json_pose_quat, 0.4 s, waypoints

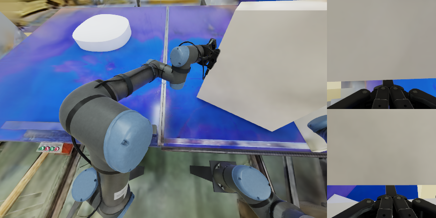R 330 -748 397, 95 -17 -25, 25 -2 97, 0. L 628 -289 375, 56 -76 -32, -30 17 -94, 0. Camera 70 1 749, 47 2 -88, -1 -100 -3
{"right": {"position": [0.330, -0.748, 0.397], "rotation": [0.474, 0.600, 0.517, 0.386], "gripper": 0.000}, "left": {"position": [0.628, -0.289, 0.375], "rotation": [0.141, -0.306, 0.753, -0.565], "gripper": 0.000}}

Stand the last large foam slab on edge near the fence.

{"right": {"position": [0.318, -0.761, 0.399], "rotation": [0.485, 0.608, 0.504, 0.375]}, "left": {"position": [0.630, -0.320, 0.379], "rotation": [0.130, -0.284, 0.759, -0.571]}}
